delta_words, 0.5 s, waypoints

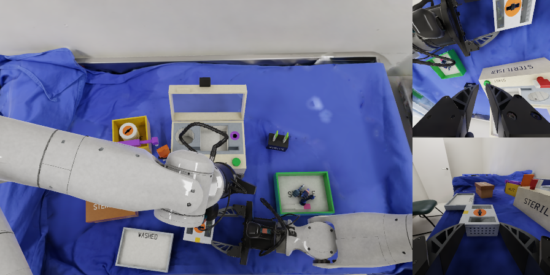R 22 803 74, -95 27 15, 16 0 99, 60. L 58 683 179, 35 89 30, -91 25 33, 24. Camera 825, 0 93 37, 100 0 0

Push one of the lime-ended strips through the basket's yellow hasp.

R right 0 tipaway 0 close 41 L right 101 down 43 away 100 tipaway 20 ccw 10 tipleft 8 open 1
